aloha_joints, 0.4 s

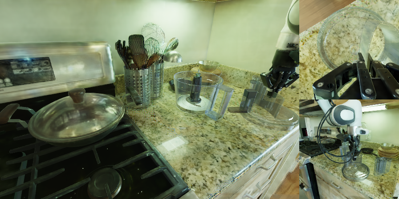R joints -7 0 -12 -145 -1 146 7, 433 -153 106, 0 -1 -100, 44 90 0, 10. Camera 195 503 346, 79 -41 -45, -46 -89 0
[-0.126, -0.009, -0.211, -2.537, -0.011, 2.540, 0.129, 0.12]

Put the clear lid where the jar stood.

[-0.126, -0.021, -0.210, -2.516, -0.002, 2.501, 0.132, 0.00]
